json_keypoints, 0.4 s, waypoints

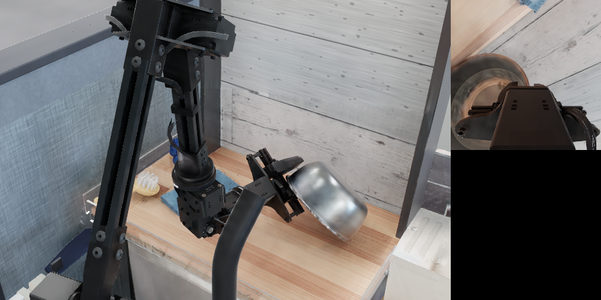R 358 6 74, 97 -25 1, 21 80 57, 18. Camera -194 -283 522, 67 50 -55, 60 -80 0
{"arm": {"points": [241.8, 37.0, 73.6, 353.9, -8.7, 63.7, 361.7, 21.5, 85.3]}}

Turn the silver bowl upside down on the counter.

{"arm": {"points": [230.3, 54.3, 80.4, 331.8, -4.5, 37.3, 354.1, 38.8, 87.2]}}
